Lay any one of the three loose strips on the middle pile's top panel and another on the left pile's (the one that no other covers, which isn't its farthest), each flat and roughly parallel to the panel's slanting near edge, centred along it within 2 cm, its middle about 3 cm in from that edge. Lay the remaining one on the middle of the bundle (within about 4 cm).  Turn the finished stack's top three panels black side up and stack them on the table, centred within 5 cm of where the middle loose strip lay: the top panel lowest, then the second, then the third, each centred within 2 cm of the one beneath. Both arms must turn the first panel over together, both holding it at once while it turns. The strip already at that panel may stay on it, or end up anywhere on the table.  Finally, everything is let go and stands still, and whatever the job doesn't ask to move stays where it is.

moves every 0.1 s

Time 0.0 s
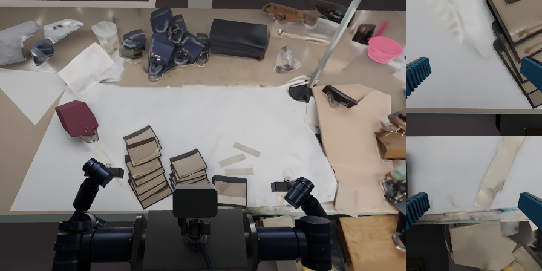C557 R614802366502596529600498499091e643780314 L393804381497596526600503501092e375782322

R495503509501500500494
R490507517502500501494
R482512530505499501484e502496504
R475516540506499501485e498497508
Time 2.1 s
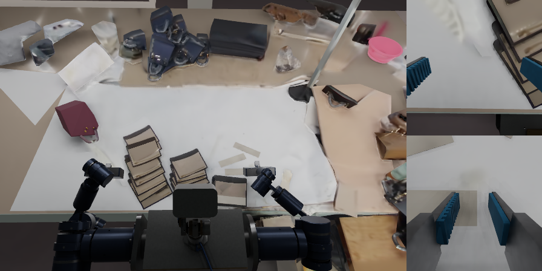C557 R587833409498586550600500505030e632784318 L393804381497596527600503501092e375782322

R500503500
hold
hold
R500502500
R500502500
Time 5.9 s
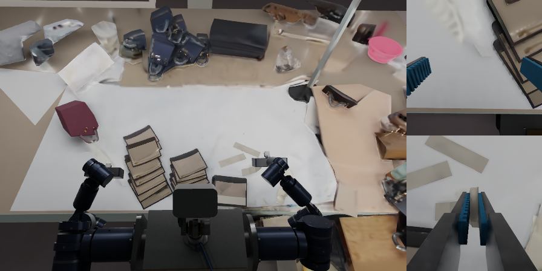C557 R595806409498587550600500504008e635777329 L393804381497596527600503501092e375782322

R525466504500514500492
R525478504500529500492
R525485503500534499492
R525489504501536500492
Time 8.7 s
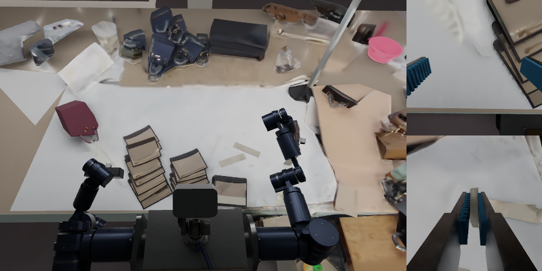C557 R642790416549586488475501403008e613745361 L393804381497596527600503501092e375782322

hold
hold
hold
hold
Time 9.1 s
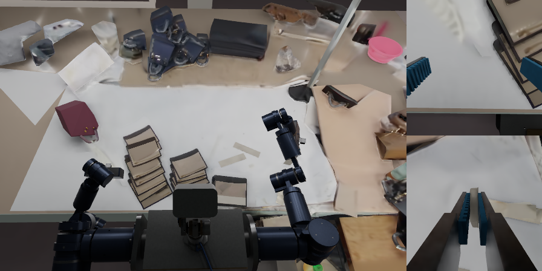C557 R642790416549586488475501403008e613745361 L393804381497596527600503501092e375782322

hold
hold
hold
R498506494
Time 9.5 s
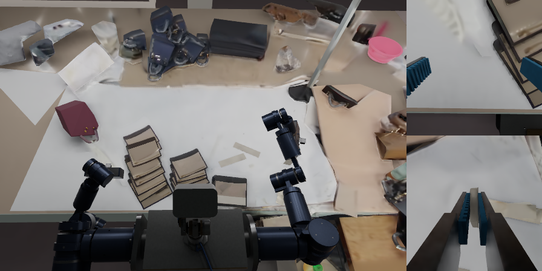C557 R641790415549587488475501403008e613747360 L393804381497596527600503501092e375782322

R496511487
R493519477
R492526470
R492530466
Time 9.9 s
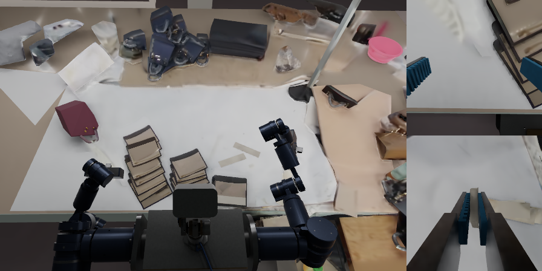C557 R638799405549587488475501403008e615759353 L393804381497596527600503501092e375782322

R490532464
R490533464
R490532464
R490532463
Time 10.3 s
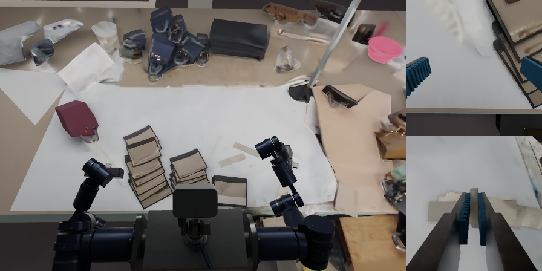C557 R635811391549587488475501403008e616773342 L393804381497596527600503501092e375782322

R490532463
R491532463
R491531464
R492526470
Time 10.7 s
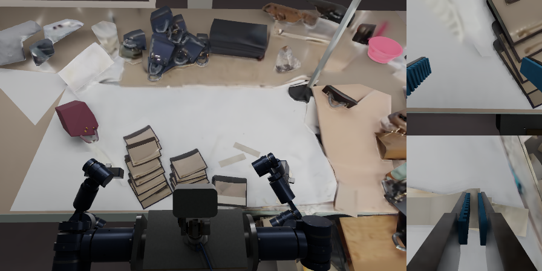C557 R631825374548587488475500403008e616785326 L393804381497596527600503501092e375782322

R493520476
R495515482
R496513484
R496512485
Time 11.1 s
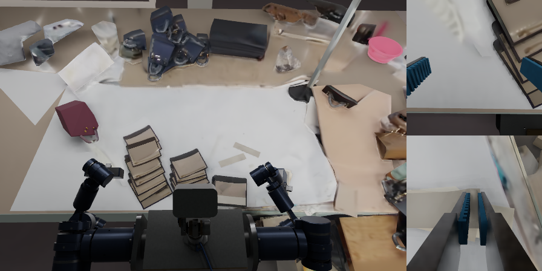C557 R629831367548587488475500403008e616789318 L393804381497596527600503501092e375782322

R496511486
R498506492500500500520
R499501498500500500520
R500500500500500500509e495501499
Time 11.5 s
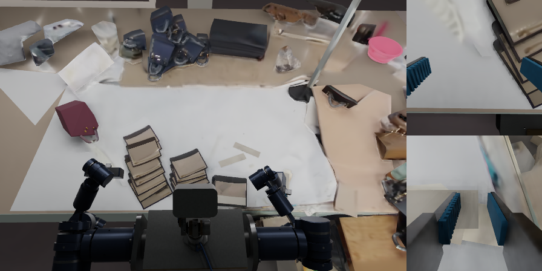C557 R628834364549587488475500403027e616790314 L393804381497596527600503501092e375782322

hold
hold
hold
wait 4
R498484502
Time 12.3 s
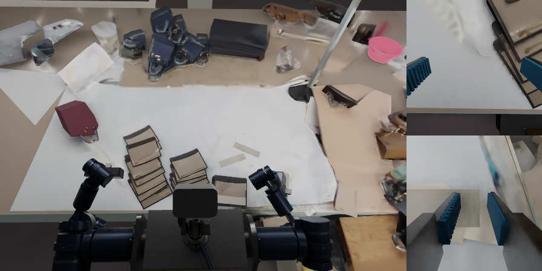C557 R628833364549587488475500403027e614790315 L393804381497596527600503501092e375782322

R496469505
R489469516500498500500
R483473527500495499500
R476484538501484498500
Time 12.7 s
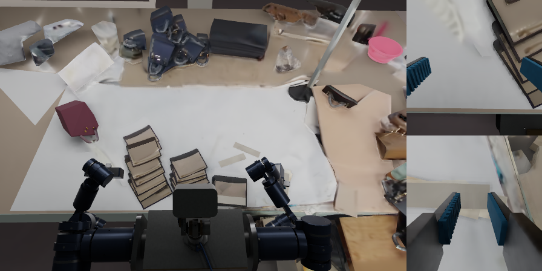C557 R622821373550586492482501402027e610786325 L393804381497596527600503501092e375782322

R471493545502474497500
R468497548502475497500
R466498550501479497500e481488519
R466498551501479497500e480487519
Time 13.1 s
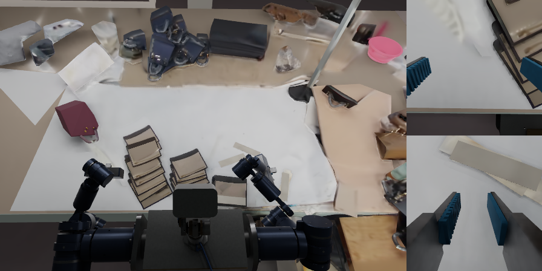C557 R608820393554584512519502402027e604781333 L393804381497596527600503501092e375782322

R466498551502479498500
R466498552502479498500
R465498552502479498500
R465498552502479498500
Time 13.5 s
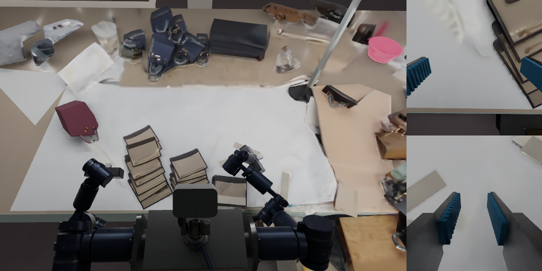C557 R592819415549581531549504413027e597774341 L393804381497596527600503501092e375782322

R465498551501479497500
R465497551501478497500
R466498551502479498500
R466498550502478498500
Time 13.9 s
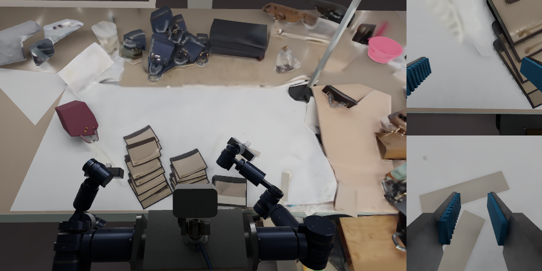C557 R577819437539579548575502434027e590766347 L393804381497596527600503501092e375782322

R464498550502475497500
R471505542501481498500
R476511534501486499500
R484520522501493499500
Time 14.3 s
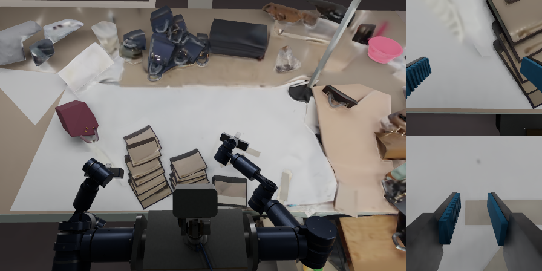C557 R565823454528577558590500456027e581757350 L393804381497596527600503501092e375782322

R493527511
R496516505
R494501501
R498499501e503502501
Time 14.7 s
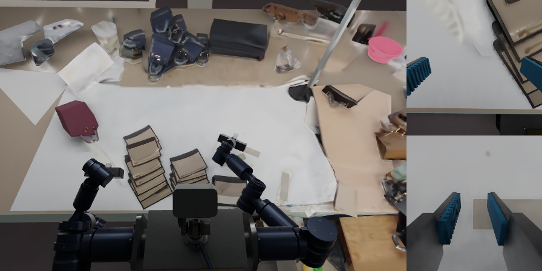C557 R564828456528576558590500457027e568751348 L393804381497596527600503501092e375782322

Re506504501
Re505504500
hold
hold
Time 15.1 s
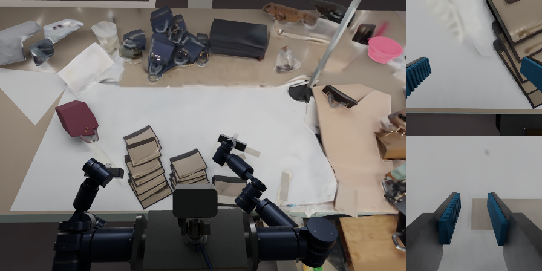C557 R564829456528577558590500457027e569751349 L393804381497596527600503501092e375782322

R500497500
hold
Re499499498
Re498497498
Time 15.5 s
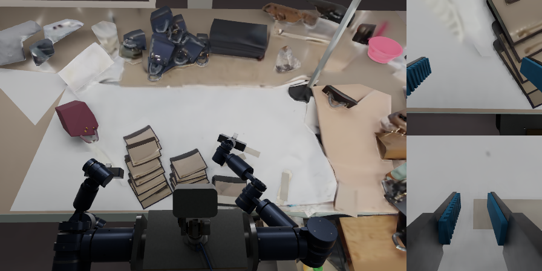C557 R563828456528576558590500457027e569752349 L393804381497596527600503501092e375782322

hold
hold
hold
hold
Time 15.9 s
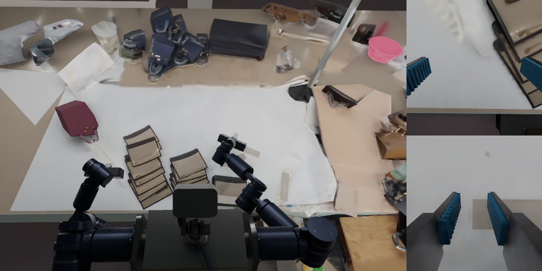C557 R563828456528576558590500457027e569751349 L393804381497596527600503501092e375782322

hold
hold
R500511499
R501521498
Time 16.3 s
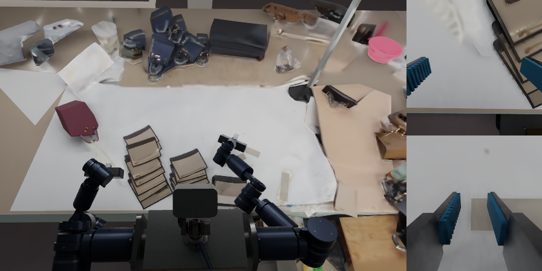C557 R564831455528576558590500457027e568751349 L393804381497596527600503501092e375782322

R501518498
R500512501
R499506502500501499472
R499500502500501499472
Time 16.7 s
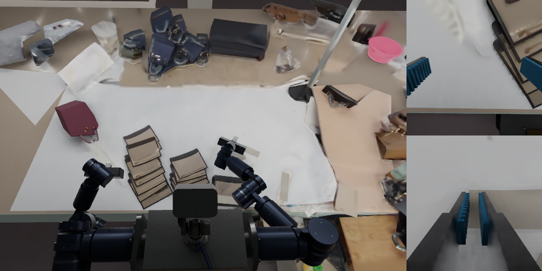C557 R564836455528576559590501457009e569750351 L393804381497596527600503501092e375782322

R499499501499501500490
R500498502500501500492
R501500501500501500492
R501500501500500499492
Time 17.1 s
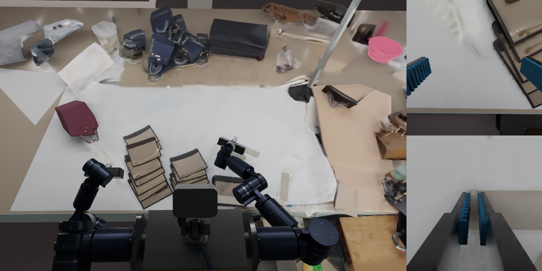C557 R564836455528576558590501456008e570749352 L393804381497596527600503501092e375782322

R500498501
R500499501
hold
hold
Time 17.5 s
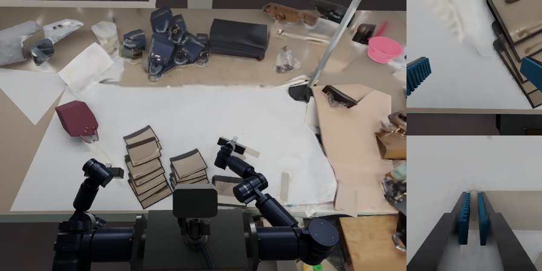C557 R564836455528576559590500456008e570749352 L393804381497596527600503501092e375782322

Re497500498
Re497500497
Re497500497
Re496499497
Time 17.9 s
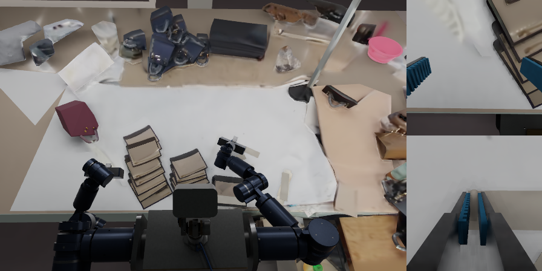C557 R564836455528576559590500456008e570750352 L393804381497596527600503501092e375782322

Re496499497
R497486502
R493472503
R490463503
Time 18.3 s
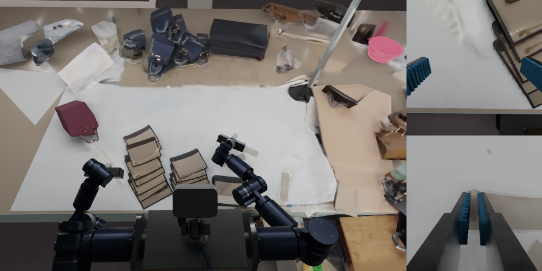C557 R562828456529576558590500456008e569752350 L393804381497596527600503501092e375782322

R490457504
R486453502
R484454498
R477457489500491503492
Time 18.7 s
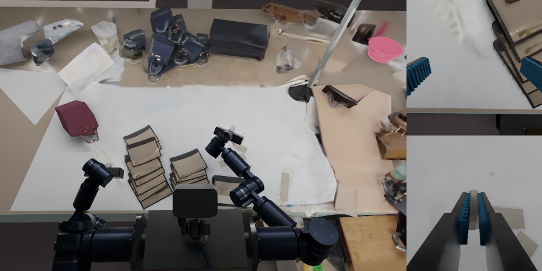C557 R556807456527576559591500459008e566753348 L393804381497596527600503501092e375782322

R472462481500482506492
R468470468500476509492
R463477459500470511492e507538470
R461480456500469511492e512530478
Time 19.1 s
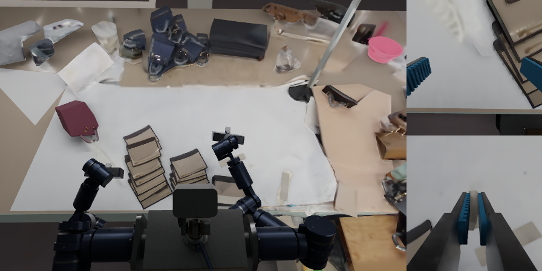C557 R542795444496577563599511493008e564766336 L393804381497596527600503501092e375782322

R463480455500470510492
R467485458499473509492
R470485464499476508492e526512504
R480491476499484505492e530509509
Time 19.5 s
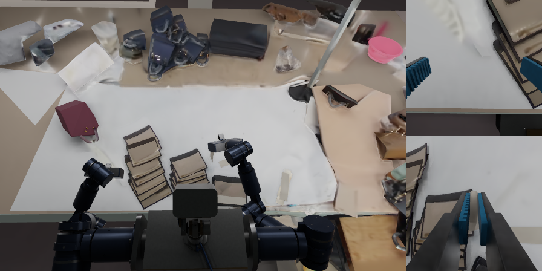C557 R525786424458574552589524538008e571773333 L393804381497596527600503501092e375782322

R490495487500491503492
R498498496500497501492
hold
R503501501e505501502
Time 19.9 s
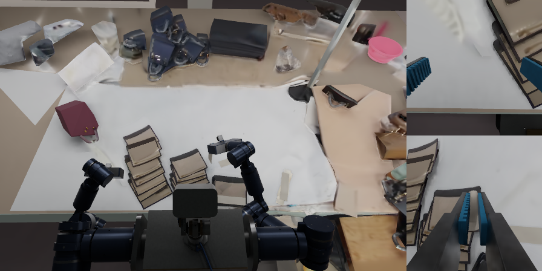C557 R523786422454574549587526542008e574774334 L393804381497596527600503501092e375782322

R503501501e505501501
R503500501
hold
hold
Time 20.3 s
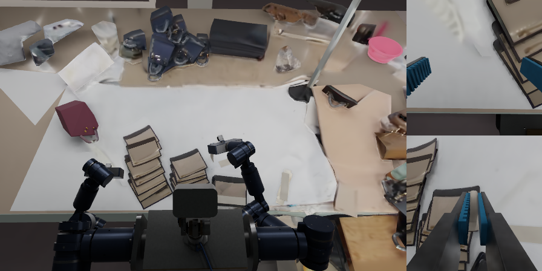C557 R524786422455574549587526542008e575774334 L393804381497596527600503501092e375782322

hold
hold
hold
hold
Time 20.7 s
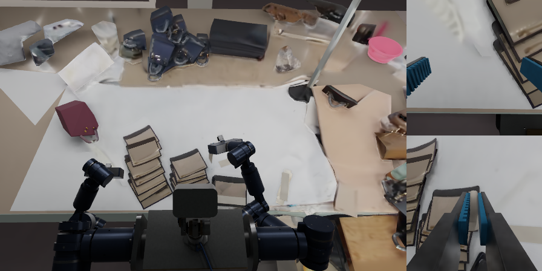C557 R524786422455574549587525542008e575774334 L393804381497596527600503501092e375782322

hold
hold
hold
hold
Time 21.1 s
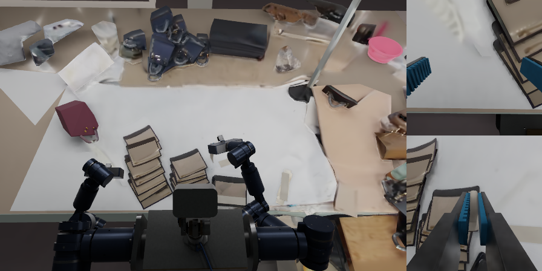C557 R524786422455574549587525542008e575774334 L393804381497596527600503501092e375782322

hold
hold
hold
hold
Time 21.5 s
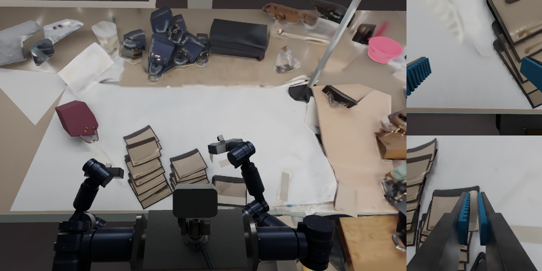C557 R524786422455574549587525542008e575774334 L393804381497596527600503501092e375782322

hold
hold
hold
hold
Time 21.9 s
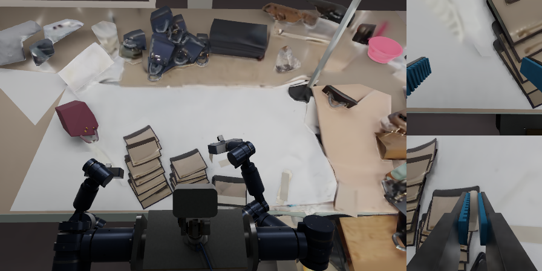C557 R524786422455574549587525542008e575774334 L393804381497596527600503501092e375782322

hold
hold
hold
hold
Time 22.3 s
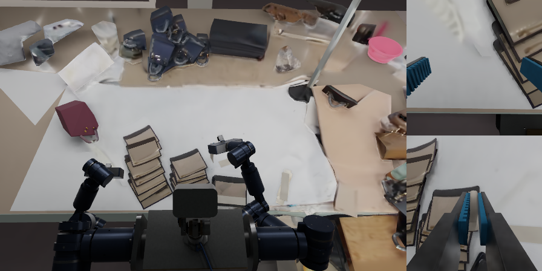C557 R524786422455574549587525542008e575774334 L393804381497596527600503501092e375782322

hold
hold
hold
hold
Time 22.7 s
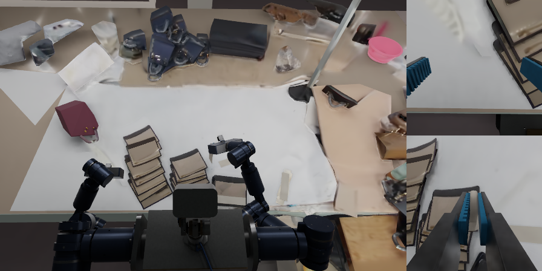C557 R524786422455574549587525542008e575774334 L393804381497596527600503501092e375782322

hold
hold
hold
hold
